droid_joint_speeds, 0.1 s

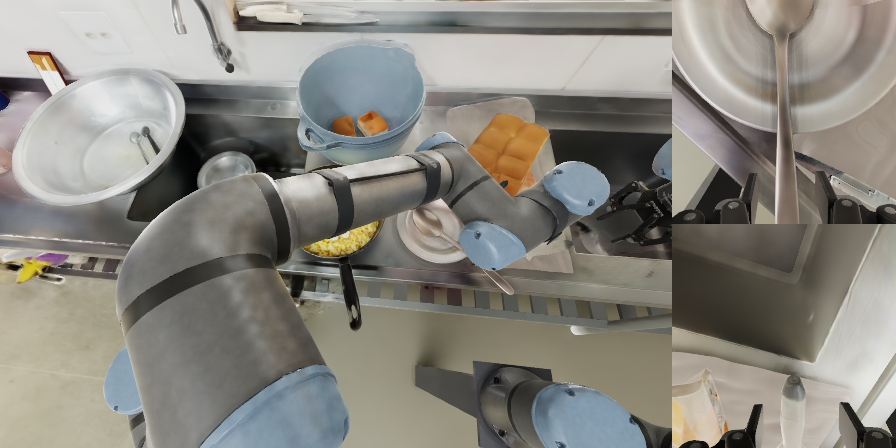R joints -111 -101 -114 -68 105 49, 391 -564 99, -11 32 -94, -95 -31 0, 55. L joints -143 -125 -81 -64 90 -100, 307 -287 85, 0 0 -100, 72 -69 0, 42. Camera 66 -3 763, 39 10 -91, 11 -99 -6

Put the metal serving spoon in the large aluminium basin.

[0.00, 0.00, 0.00, 0.00, 0.00, 0.00, 0.37, 0.00, -0.10, -0.09, 0.19, 0.00, -0.12, 0.52]
